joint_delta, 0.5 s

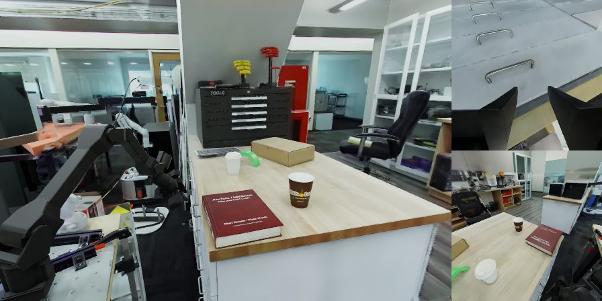R joints 54 146 91 4 22 -118, 392 423 -39, 65 25 -72, 11 90 42, 40. Camera 246 -472 414, 35 90 -27, 93 -37 -3

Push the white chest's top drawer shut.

R509468462507501501499
